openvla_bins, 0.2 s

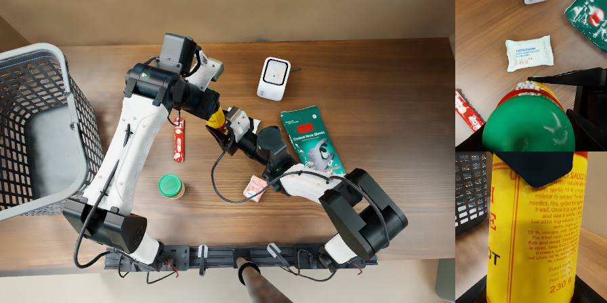R -30 -84 788, -77 -55 32, 62 -75 21, 57. L -48 -119 714, 38 -1 93, 83 45 -33, 46. Camera 912, 0 -31 -95

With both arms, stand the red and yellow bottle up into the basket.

123 126 126 131 122 135 130 126 127 125 131 122 136 89
